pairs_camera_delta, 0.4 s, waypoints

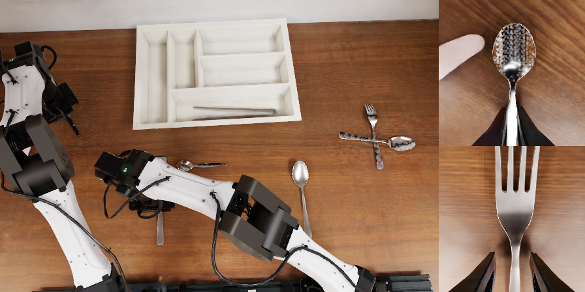R -149 141 892, 2 37 93, 100 -6 0, 31. L -416 -83 985, -5 32 95, 81 -54 23, 10. Camera 898, 0 -37 -93

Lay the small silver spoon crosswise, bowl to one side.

R: position x=+11 y=-25 z=-50 rotation rx=+0.0 ry=+0.4 rz=+1.9 grip=+1 | L: position x=+11 y=-16 z=-53 rotation rx=+0.4 ry=+1.0 rz=+2.1 grip=-10
